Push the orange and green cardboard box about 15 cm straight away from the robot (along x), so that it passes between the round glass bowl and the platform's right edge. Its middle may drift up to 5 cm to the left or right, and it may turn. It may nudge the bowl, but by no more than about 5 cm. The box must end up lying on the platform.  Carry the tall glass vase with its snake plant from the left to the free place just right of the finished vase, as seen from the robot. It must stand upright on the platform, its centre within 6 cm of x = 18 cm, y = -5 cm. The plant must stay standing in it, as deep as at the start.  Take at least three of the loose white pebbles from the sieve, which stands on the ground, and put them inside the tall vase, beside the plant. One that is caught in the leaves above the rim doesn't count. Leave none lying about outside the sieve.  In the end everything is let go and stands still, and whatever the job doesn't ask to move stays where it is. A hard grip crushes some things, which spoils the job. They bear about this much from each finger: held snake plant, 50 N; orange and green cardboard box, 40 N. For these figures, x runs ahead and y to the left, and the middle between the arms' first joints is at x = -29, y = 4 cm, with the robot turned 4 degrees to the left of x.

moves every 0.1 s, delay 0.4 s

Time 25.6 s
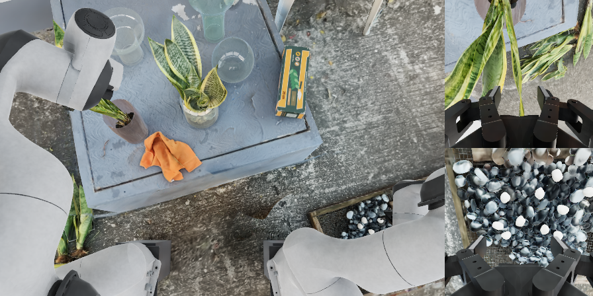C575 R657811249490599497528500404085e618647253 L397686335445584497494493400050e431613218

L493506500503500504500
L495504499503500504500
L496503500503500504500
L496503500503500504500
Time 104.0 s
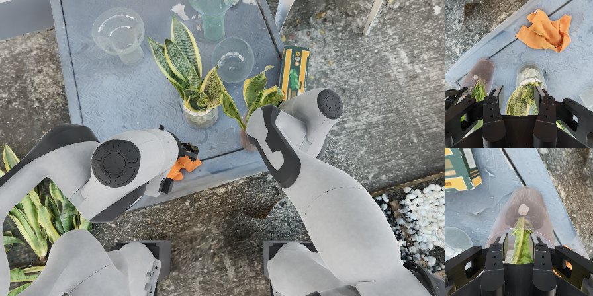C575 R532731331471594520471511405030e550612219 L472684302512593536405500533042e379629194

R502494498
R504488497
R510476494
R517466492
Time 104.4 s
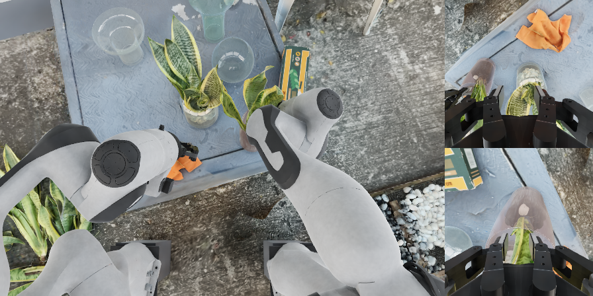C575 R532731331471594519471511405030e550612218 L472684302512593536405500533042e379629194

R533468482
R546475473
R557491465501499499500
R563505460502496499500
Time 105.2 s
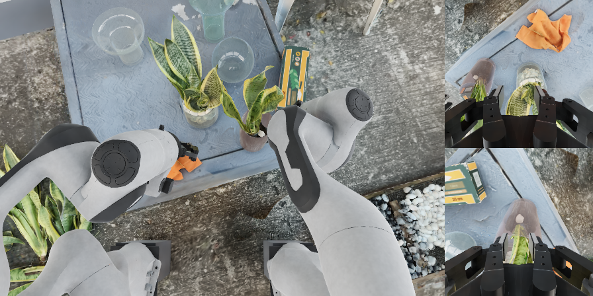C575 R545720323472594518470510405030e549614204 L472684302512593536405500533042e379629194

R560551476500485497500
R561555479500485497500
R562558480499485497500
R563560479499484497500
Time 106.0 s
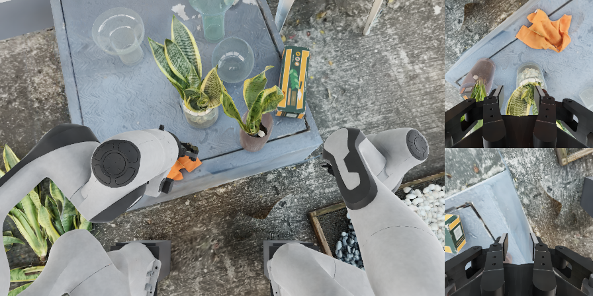C575 R581740303472595512491510401030e555613208 L472684302512593536405500533042e379629194

R565561475498482495500
R566563474498482495500
R565564472498481494500
R564565471498481494500
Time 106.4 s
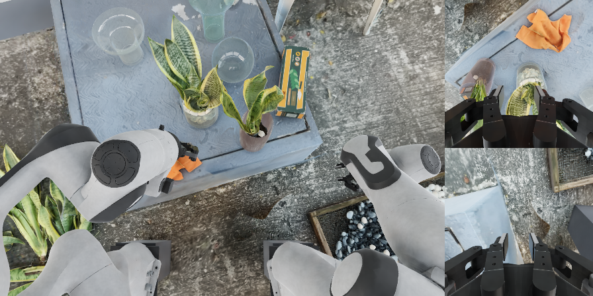C575 R597755295473596508506510401030e564612223 L472684302512593536405500533042e379629194

R562566469498481494500
R561567467498481494500
R560567466499481494500
R558568465499480494500
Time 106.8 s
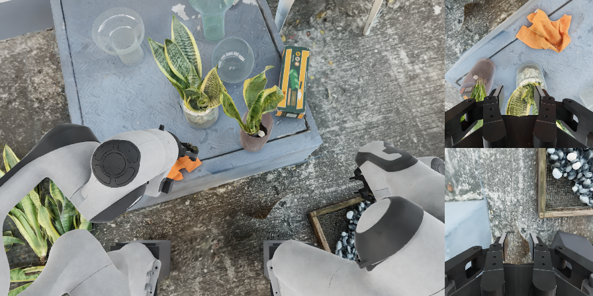C575 R612767287477597503522509403030e573615237 L472684302512593536405500533042e379629194

R553568466499480495500
R550567466499481495500
R542565470500483495500
R536563474500485495500
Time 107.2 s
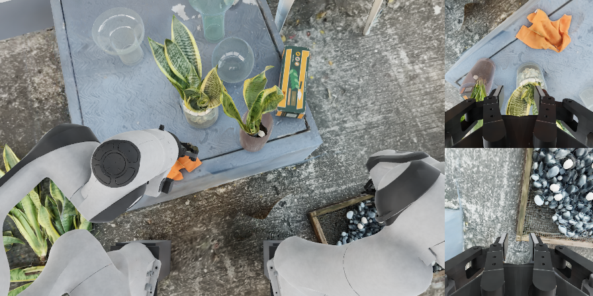C575 R630785275483598497542505410030e588625253 L472684302512593536405500533042e379629194

R526560481500488496500
R518557486500491497500
R512550491500493498500
R508545494500494498500
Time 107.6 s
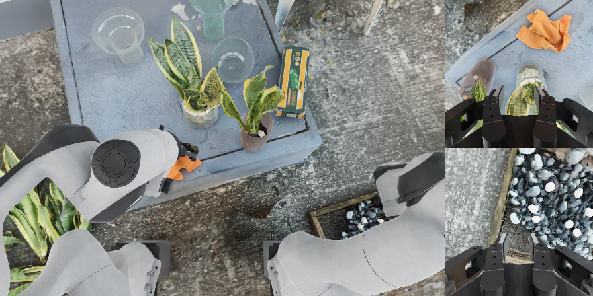C575 R644800265488599494558502418030e604637258 L472684302512593536405500533042e379629194

R506536496500495499500
R505528497500496499500
R504521497500497499500
R504515497501497498500
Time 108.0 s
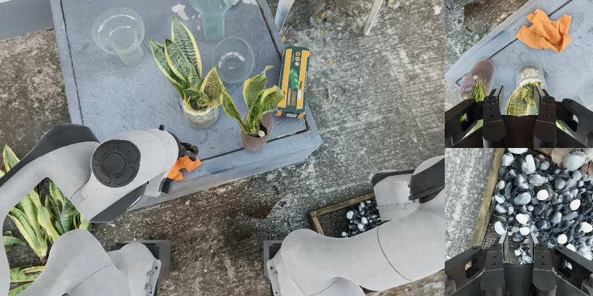C575 R648812261490599493563501422030e614647259 L472684302512593536405500533042e379629194

R504513497501497498500
R503512496501497498500
R503512495500497499500
R502512495500497499500
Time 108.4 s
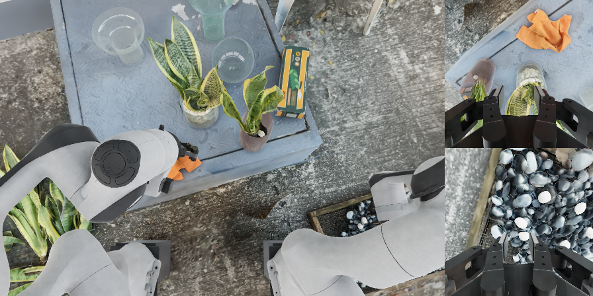C575 R649818261490599493564501423030e618653260 L472684302512593536405500533042e379629194

R502511495
R501510497
R501506499
R501502501
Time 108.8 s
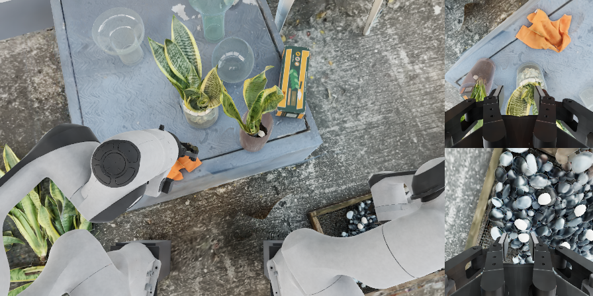C575 R649818261491599493564501424030e618654259 L472684302512593536405500533042e379629194

R501499502
R501497502
R500497501
R499497500
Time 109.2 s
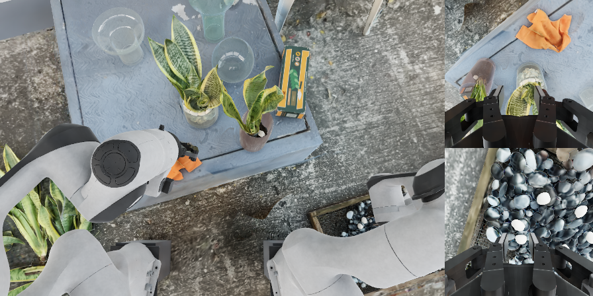C575 R649822259492599493566500425030e620656259 L472684302512593536405500533042e379629194

R499497500
R499497500
R499497500
R498497500
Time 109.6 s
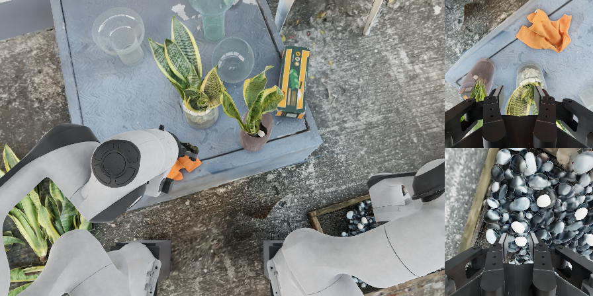C575 R650822260492599493566500425030e620657259 L472684302512593536405500533042e379629194

R498497499
R498502499500500500510
R497508499500500500510
R497519498500500500509
R496527497
R497531497
R499533497
R501532498
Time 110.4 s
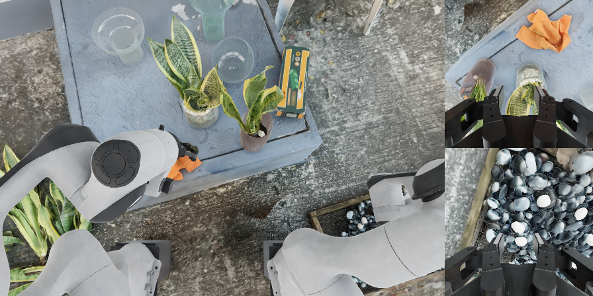C575 R650822260492599493566500425040e621657259 L472684302512593536405500533042e379629194

R503529499
R504522500
R504519500
R503518500
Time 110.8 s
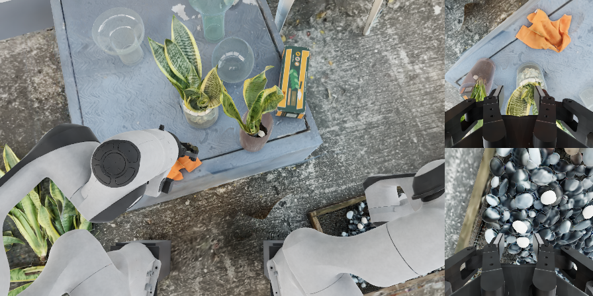C575 R648826259491599493566500425040e622660259 L472684302512593536405500533042e379629194

R503518500
R502518499
R502518499
R502518499
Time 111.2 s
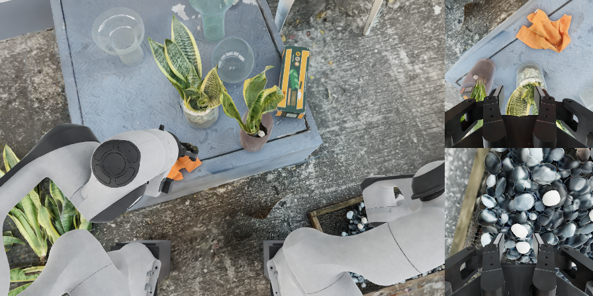C575 R648831259491599492565500424040e624665260 L472684302512593536405500533042e379629194

R502516500
R503514500
R503512500
R503510500
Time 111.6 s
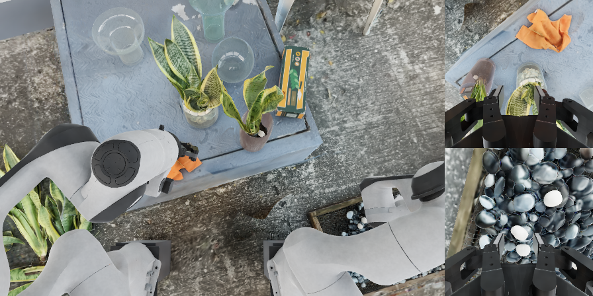C575 R647833259491599493565500424040e625667260 L472684302512593536405500533042e379629194

R503510500
R503510500
R502509500
R501507499
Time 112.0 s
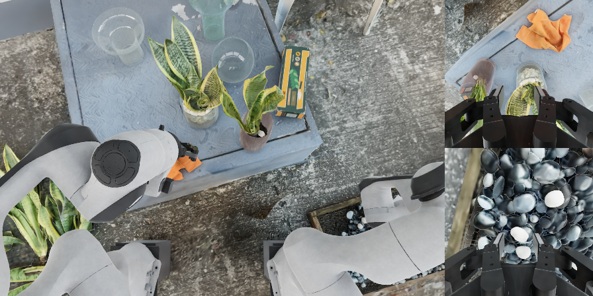C575 R647835259491599493565500424040e626669260 L472684302512593536405500533042e379629194

R501504500
R500501500
hold
R500498501
R500497501
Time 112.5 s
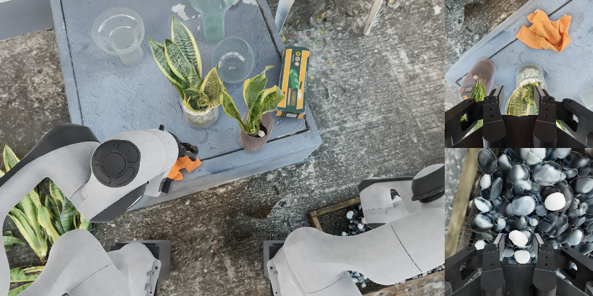C575 R648837259492599493566500425040e627671259 L472684302512593536405500533042e379629194

R500497500
R500497500
R500497500
R500497500
